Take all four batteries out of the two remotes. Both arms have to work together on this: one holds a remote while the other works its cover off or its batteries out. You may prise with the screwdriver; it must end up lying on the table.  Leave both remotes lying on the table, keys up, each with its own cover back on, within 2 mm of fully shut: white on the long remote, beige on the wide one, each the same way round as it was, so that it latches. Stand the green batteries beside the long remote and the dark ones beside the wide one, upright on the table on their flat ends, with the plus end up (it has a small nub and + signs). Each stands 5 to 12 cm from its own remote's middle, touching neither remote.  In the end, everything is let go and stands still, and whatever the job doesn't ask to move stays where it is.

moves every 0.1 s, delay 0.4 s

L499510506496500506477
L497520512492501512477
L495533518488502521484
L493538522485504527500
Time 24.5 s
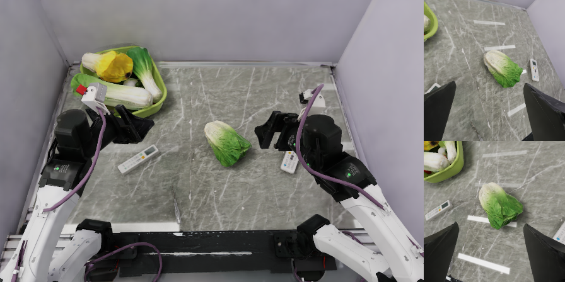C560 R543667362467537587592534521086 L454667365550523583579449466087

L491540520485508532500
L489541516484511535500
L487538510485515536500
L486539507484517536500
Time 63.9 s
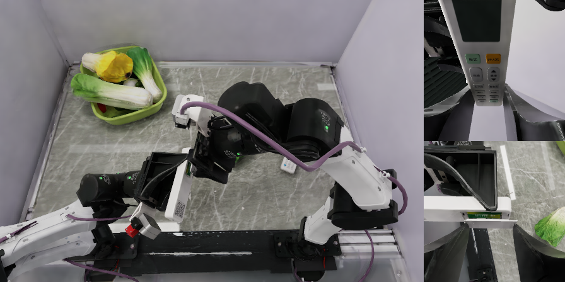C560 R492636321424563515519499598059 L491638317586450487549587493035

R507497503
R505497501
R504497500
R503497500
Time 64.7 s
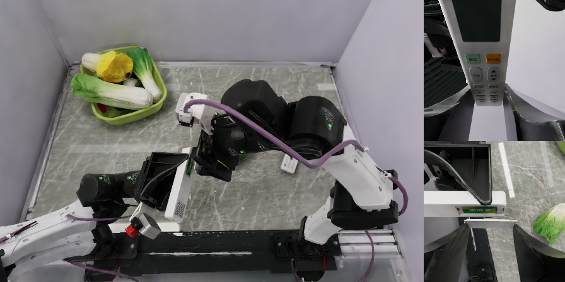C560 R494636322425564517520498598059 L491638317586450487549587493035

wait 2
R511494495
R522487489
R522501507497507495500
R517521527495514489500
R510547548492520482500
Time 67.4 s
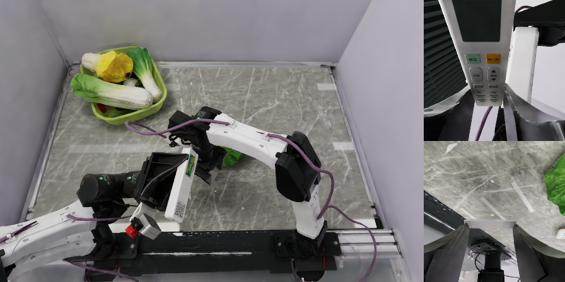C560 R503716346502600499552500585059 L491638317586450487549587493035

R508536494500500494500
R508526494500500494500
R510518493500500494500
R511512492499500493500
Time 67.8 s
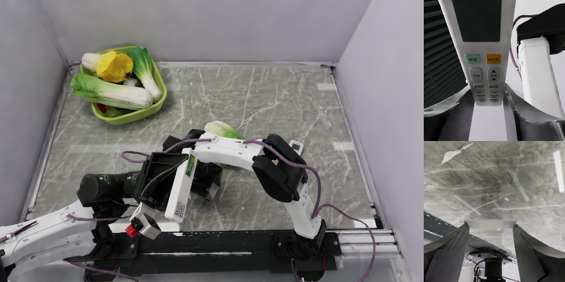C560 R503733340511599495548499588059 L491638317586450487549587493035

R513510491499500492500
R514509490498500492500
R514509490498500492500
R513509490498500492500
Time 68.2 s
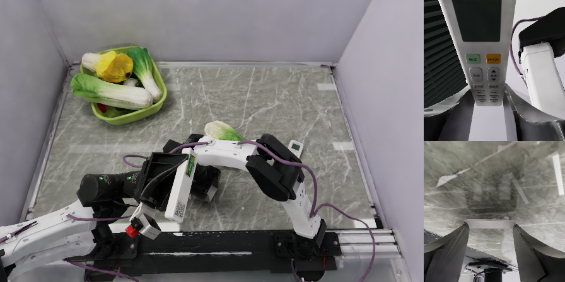C560 R502738341509600496548499588059 L491638317586450487549587493035

R510506492499500494500
R507502495499500496500
R505499498
R504499499
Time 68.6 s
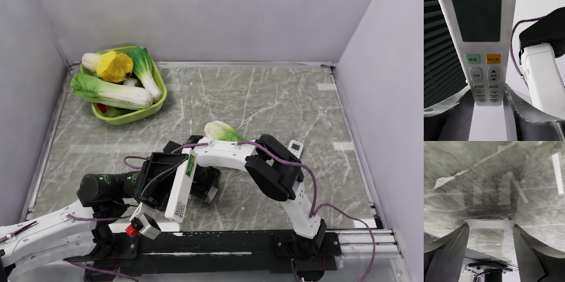C560 R503739340511599496548498588059 L491638317586450487549587493035

R503499499
hold
hold
hold
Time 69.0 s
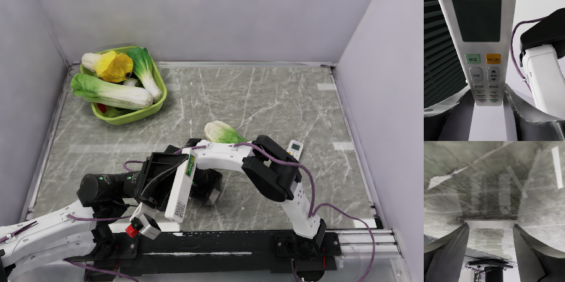C560 R505741339515599496548497588059 L491638317586450487549587493035

hold
R499500501
R499501501
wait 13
R499502500
R499503500
R500503500
R500503500
R500503500
R500503499
R500503499
R500503500
R500503500
R500503500
R500503499
R500502500
R500502500
R500502500
R500502500
R500501500500500500490
R500499500
R500499500500500500514
R500499500500500500513
R500500500500500500512
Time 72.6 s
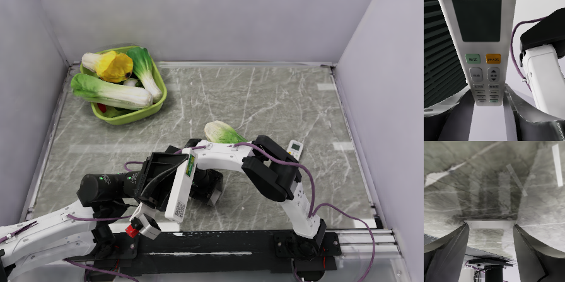C560 R505741339516599495548496588059 L491638317586450487549587493035

hold
hold
hold
hold
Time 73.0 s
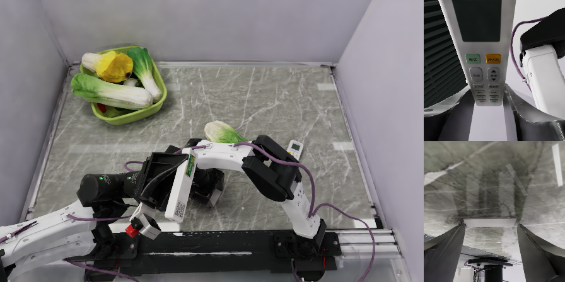C560 R506741339516599495548497588070 L491638317586450487549587493035

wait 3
R499485499
R498470500
R496450507502502504500
R493430515503504508500
R493413526506506515478
R496401534508508520478
R505396538510510522483
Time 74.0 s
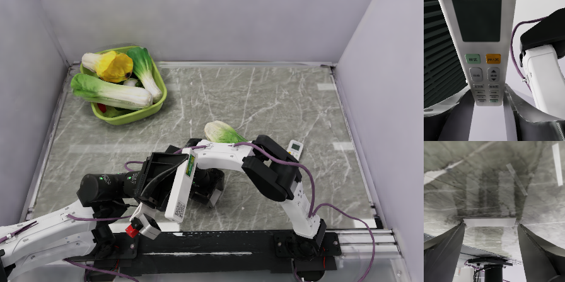C560 R506740339517598495548497588071 L491638317586450487549587493035

R510397536511509522500
R517401529511508521500
R521404523511506520500
R524403516512505521500
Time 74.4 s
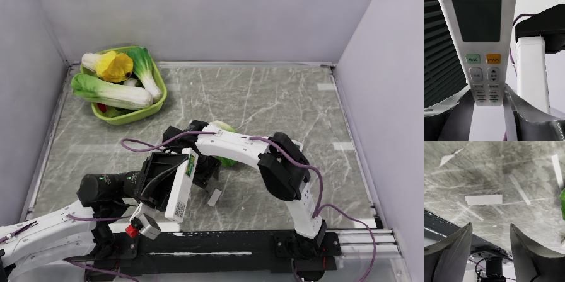C560 R502722347505600500554498584050 L491638317586450487549587493035

R526401511514504521500
R515401492515497522500
R504403475516490522500
R491411455515482521500
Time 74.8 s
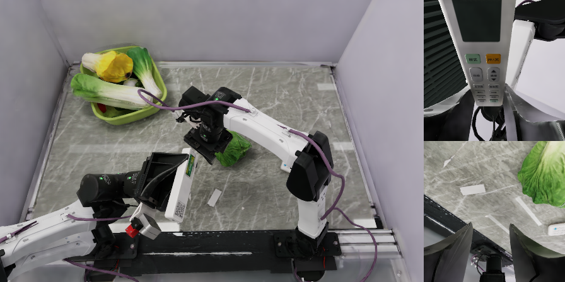C560 R505698358486598511563500578050 L491638317586450487549587493035

R482419442513477520500
R481425433512474520500
R486428431511473520500
R495428431511474521500
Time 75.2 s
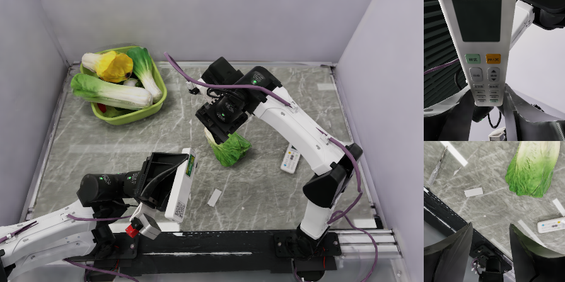C560 R507671359465590526562502578050 L491638317586450487549587493035

R502426430511474522500
R509428432510475523500
R515432435509476522500
R509449452507480519500
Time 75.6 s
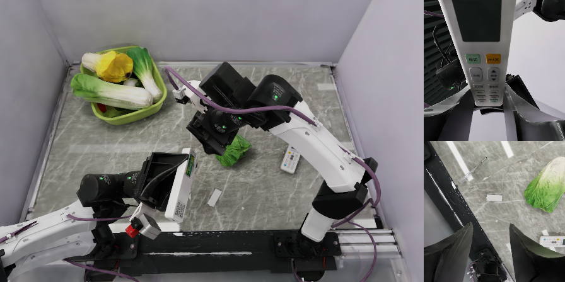C560 R499656342448582522542502591050 L491638317586450487549587493035

R500463467506483517500
R490481485504489512500
R481491496504493510500
R484489498503495510500
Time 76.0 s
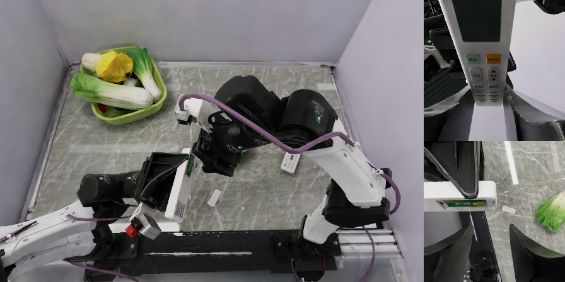C560 R497640323430570513519501598050 L491638317586450487549587493035

R490485498503496510500
R496479496503496510500
R499478496503497510500
R501479495503497509500
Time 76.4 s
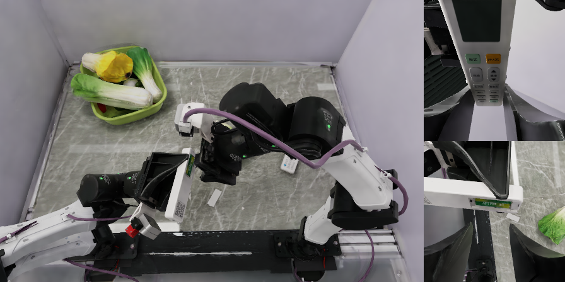C560 R494639318426567507510501599050 L491638317586450487549587493035

R502479496503497509500
R503481496503497508500
R504483496503498507500
R505486497502499505500
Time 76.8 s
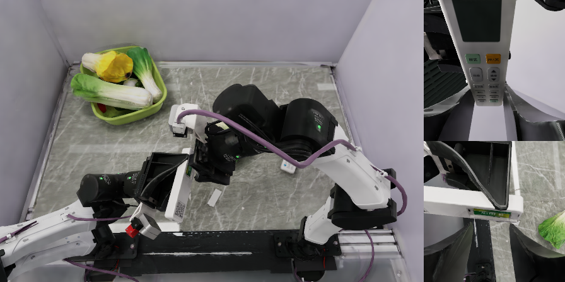C560 R492640318425566507510501600050 L491638317586450487549587493035

R503491498501499503500
R501497500
R499502501
R499504501
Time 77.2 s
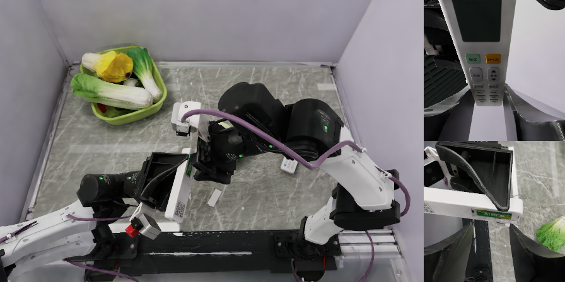C560 R492636318421562506507499600050 L491638317586450487549587493035

R499504501
R499504501
R499504501
R499504501
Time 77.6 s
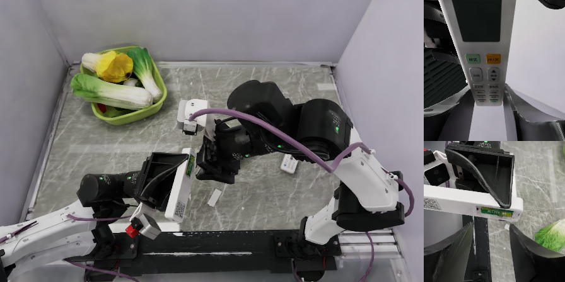C560 R493633317419559506506498600050 L491638317586450487549587493035

R499504501
R499504501
R499504501
R500503501
R500503501
R501502501
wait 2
R498502501
R495504501
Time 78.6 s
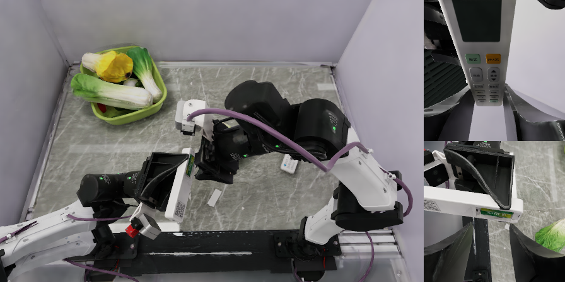C560 R492634317420560506506499600050 L491638317586450487549587493035

R492504501501501500500
R490505501
R491504501
R492501501
R493499501
R494498501
R494498501
R494499501
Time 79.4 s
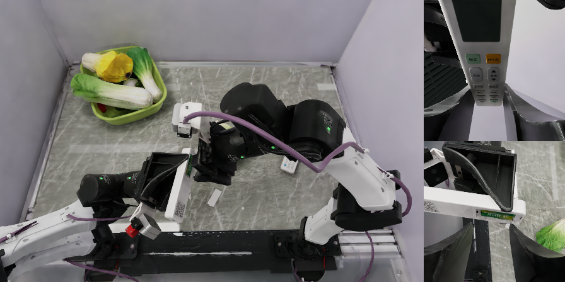C560 R491636317421561505506499600050 L491638317586450487549587493035

R495499501
R496500501
R498499501
hold
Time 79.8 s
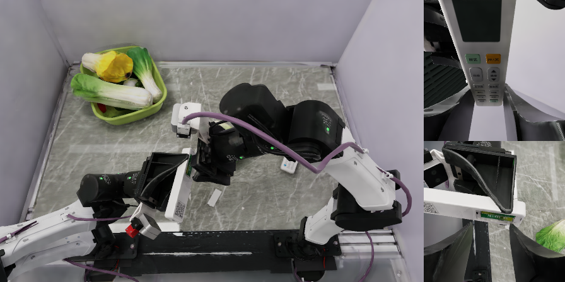C560 R491636317420560506506498600050 L491638317586450487549587493035

hold
hold
hold
hold
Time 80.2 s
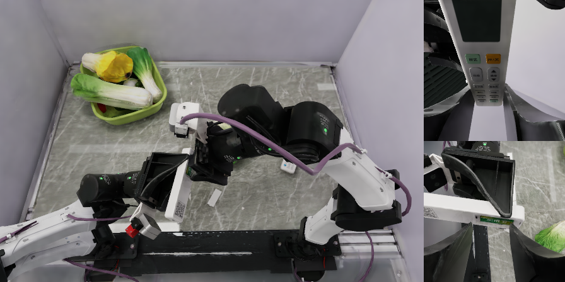C560 R490635317420559507507498600050 L491638317586450487549587493035

R500500500
R499501500
R498501501
R498502501
R497503501
R496504501
R495504502
R494504502
R492505502
R490506502
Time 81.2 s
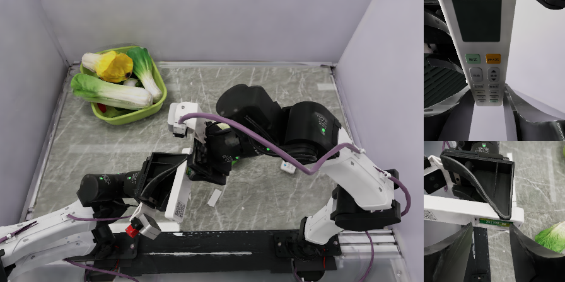C560 R489636317420559507507498600050 L491638317586450487549587493035

R488507503
R486508502 L501500498
R487507504 L501500497
R488506506 L501499496
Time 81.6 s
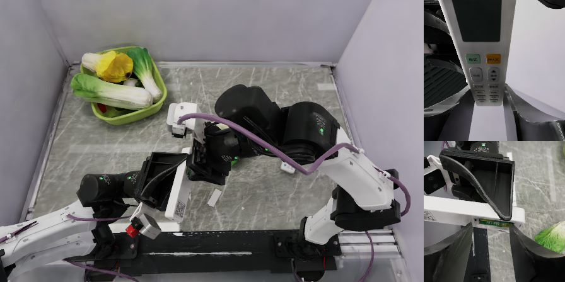C560 R489636318420560507507497600050 L491638318586450487550587493035

R488505508 L500499497
R488505510 L500498497
R488505510 L501499497
R488505512 L501499497
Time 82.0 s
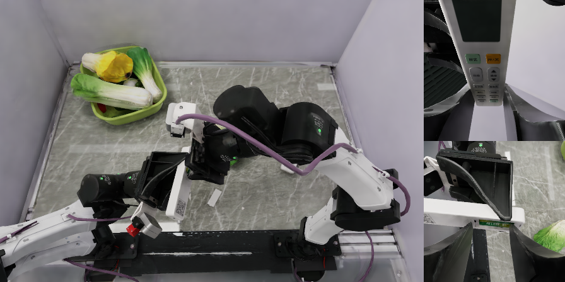C560 R489637318420560509509497600050 L491639318586450489550586493035

R488504511 L501498497
R488504510 L500497497
R488504510 L500497496
R488504510 L500498496
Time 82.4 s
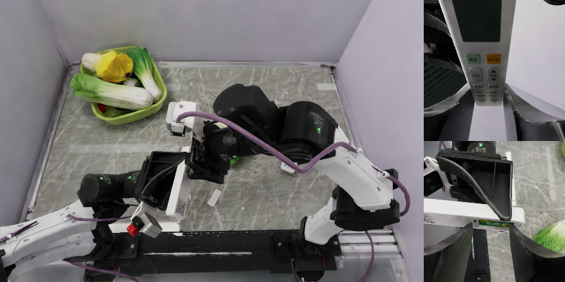C560 R489637319420560508508498600050 L491639319586450489550587493035

R488504510 L500498496
R488504510 L500498497
R488504510 L500498497
R488504510 L500498497
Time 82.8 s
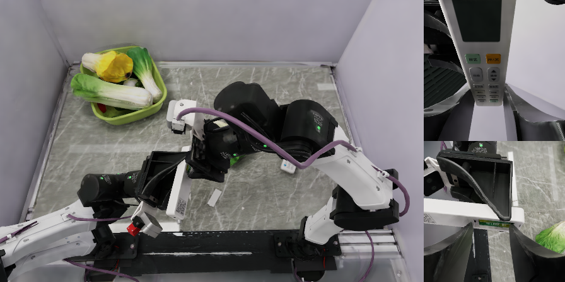C560 R489637319420560507508499600049 L491639319586450489550587493035

R488504510 L500498497
R488504510 L500498498
R488504510 L500498498
R488504511 L500498498
R488504511 L500497498
R488504511 L500498498
R488504511503500501493 L499497498
R487504511503500500493 L499497498
R487504512504501500495 L499497498
R487504511504502501500 L500498500
R486504512505503501500 L500498501
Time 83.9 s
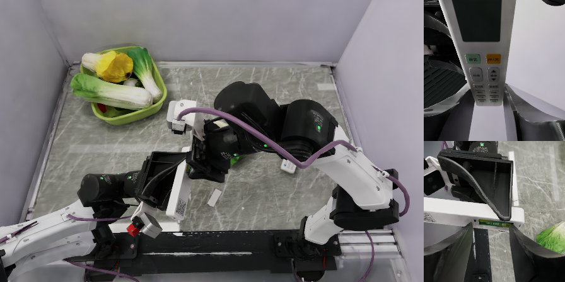C560 R489637319420560506507500600048 L491639318586450489549587493035

R486504514506505500500 L500498501
R486504514506505501500 L499497500
R486504514505505501500 L499497500
R487504514504504501500 L499497500
R487503513503503501500 L499497500
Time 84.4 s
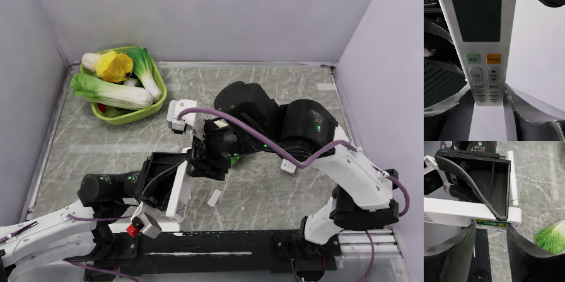C560 R489637319421560507508499600043 L491639318586451488549587493035

R486503513504503501500 L499497500
R486503513504503501500 L499498500
R486503513504503501500
R486503513503503501500 L500498500
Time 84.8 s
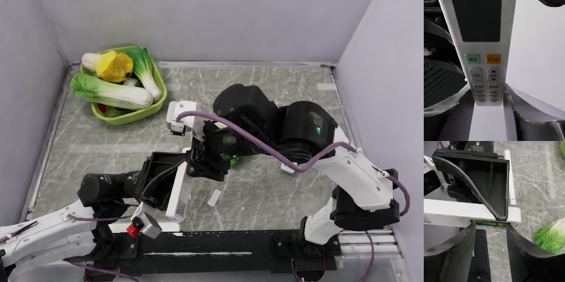C560 R489637319421561509510497599042 L491639318586451488549587493035

R486503513503503501500
R486503513503502501500
R486503513503502501500 L499498500
R486503512503502501500 L499498500
R486503512503502501500 L499498500
R486503512503502501500
R486503513503502501500
R486503512504503501500
R486503511505505501500
R486503511505506501500
R487503510505506501500
R487503510504505501500
R487503510504504501500
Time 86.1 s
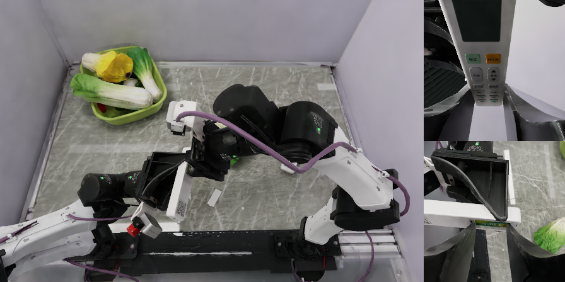C560 R489637320421561510511497599042 L491639318586451488549587493035

R487504510503503501500
R487504510503503501500
R487504510502502501500
R487503510502502501500
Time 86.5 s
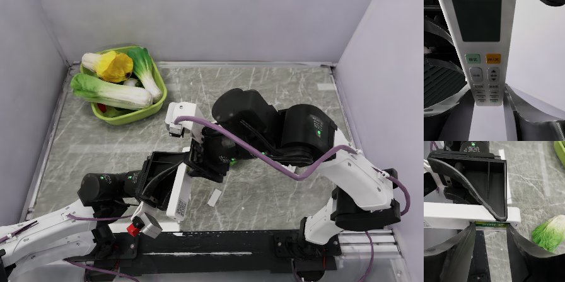C560 R489637320422561515514494599042 L491639318586451488549587493035

R487504510502502501500
R487503509502502501500
R487503509502502501500
R487503510502502501500
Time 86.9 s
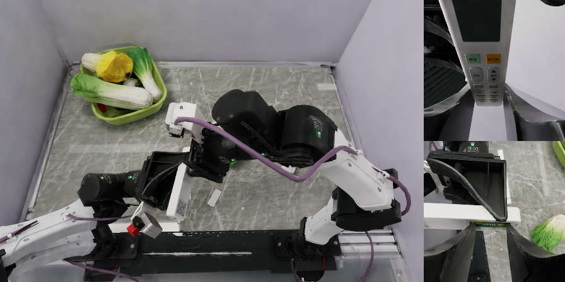C560 R489637320422560515515494599042 L491639318586451488549587493035

R487503510502502501500
R487503509502502501500
R487503509502502501500
R488503511502502501493
R488503512502502501493
R488503513502502501494
R488504512
R488504512
R488504513
R488504513
R488503513
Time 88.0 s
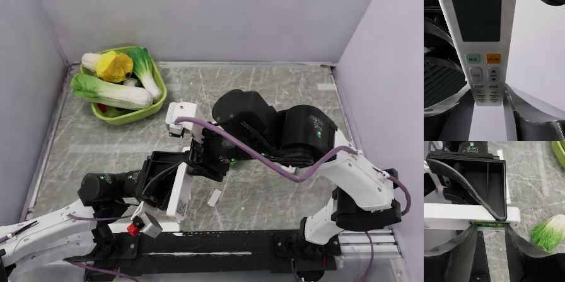C560 R489637320422560516515494599038 L491639319586450489549587493035

R488504513
R488504512
R488504512
R488504512
R488504512
R488504513
R488504513
R488504512
R488504512
R488504512
R488504512
R489503513501499501500
R489503513500497501500
R489503513499496501500
R490503512499495501500
R490502512499495501500
R491502511499494501500 L500501498
R491502511499494501500 L500501498
R492502511498494501500 L501501497
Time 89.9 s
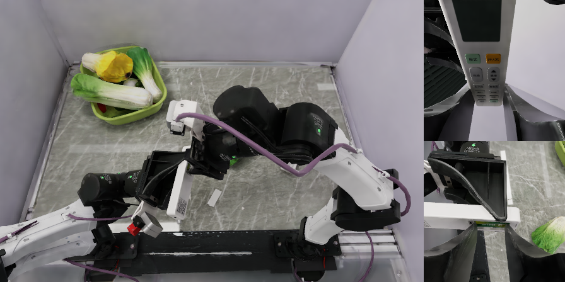C560 R489637320421560512512496599038 L491639319586450489549587493035

R492502510498493501500 L501501497
R493501510498493501500 L501501497
R493501510499493501500 L500501496
R494501509499493501500 L500501496
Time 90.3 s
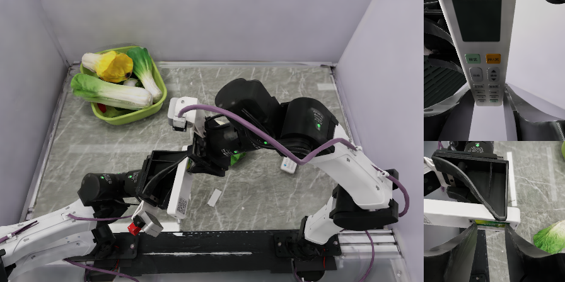C560 R489637321420560506507499600038 L491638319586450490550587493035

R494501509500495501500 L500501496
R493501508501496501500 L500501496
R493501507502497501500 L500501497
R493501508503497501500 L500501498
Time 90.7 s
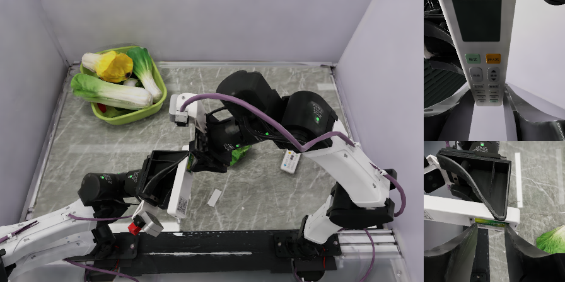C560 R489637321420560500502503600036 L491639319586450490550587493035

R492502509503498501500
R492502510503498501500
R492501510503499501500
R492502510503499501500
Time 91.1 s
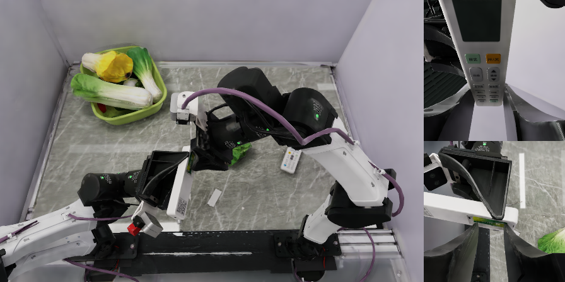C560 R490637321420559497500505600035 L491638319586450489549587493035

R492502510
R492502510
R492502510
R492502510
R492502510
R491502509
R489503508
R489503507503499501509
R489503506503499501509
R489503508504502501508
R489504511505505500500
R489504511507507500500
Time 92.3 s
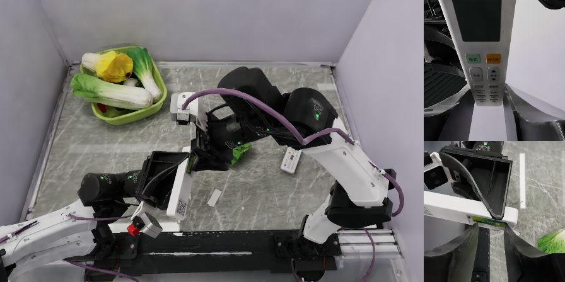C560 R490637321420559496499505600036 L491638318586450488549587493035

R489504512507508500500
R489503513508509500500
R489503514507510500500
R489503514508511500500
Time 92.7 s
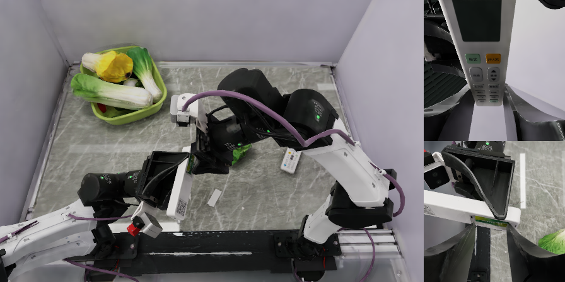C560 R490637320420560497499505600043 L491638318586450488549587493035

R489503514508511501500
R489503514507509501500
R489502514505507501500
R490502514504505501500
